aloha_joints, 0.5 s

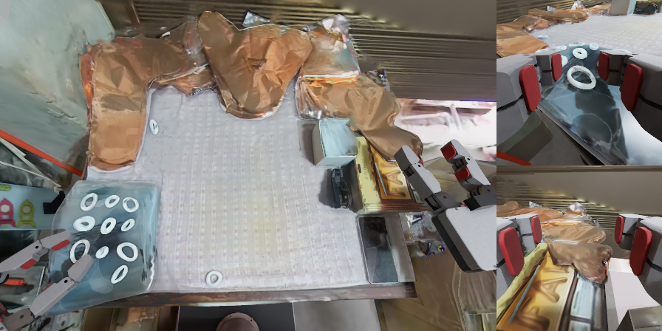R joints -132 45 -96 109 -112 -23 -31, 544 -459 148, 98 11 -19, 11 -99 -3, 106. L joints -39 -62 77 -91 43 -54 -44, 352 359 54, 69 -64 -32, -71 -70 -13, 54. Camera 329 0 623, 36 -6 -93, -4 -100 5
[-0.682, -1.078, 1.349, -1.592, 0.754, -0.946, -0.773, 0.51, -2.300, 0.783, -1.677, 1.904, -1.953, -0.408, -0.547, 1.00]

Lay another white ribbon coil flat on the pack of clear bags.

[-0.707, -1.017, 1.372, -1.702, 0.779, -0.841, -0.908, 0.87, -2.307, 0.764, -1.664, 1.908, -1.946, -0.402, -0.528, 1.00]
